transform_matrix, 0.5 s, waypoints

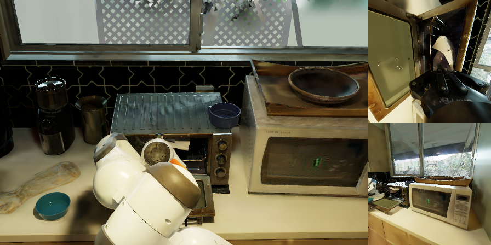R 483 225 199, 80 10 -59, 58 7 81, 5. Camera -647 63 1041, 84 6 -53, 8 -100 1
matrix: -0.121 0.584 0.802 0.483 0.993 0.074 0.096 0.225 -0.004 0.808 -0.589 0.199; gripper: 0.005

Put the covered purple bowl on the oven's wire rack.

matrix: -0.119 0.599 0.792 0.499 0.993 0.067 0.099 0.232 0.006 0.798 -0.602 0.191; gripper: 0.000
